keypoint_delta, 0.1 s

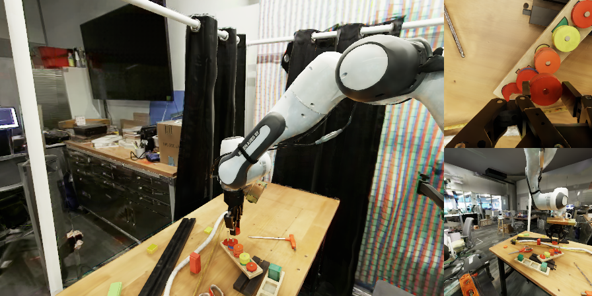R 44 492 696, 4 100 -4, -40 -2 -92, 35. Camera 606, 0 25 97, 100 1 0

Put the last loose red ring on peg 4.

R492518518488499459512500526
